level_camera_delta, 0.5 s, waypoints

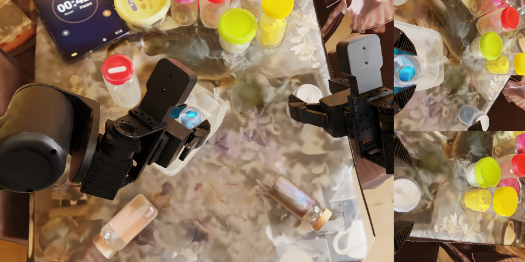R 209 654 307, -24 76 61, 93 0 37, 73. L -10 635 249, 40 76 51, 79 0 -62, 41. Camera 746, 0 94 34, 100 0 0

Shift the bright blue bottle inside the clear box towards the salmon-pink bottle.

R499514502499500499501 L502507498499500500459
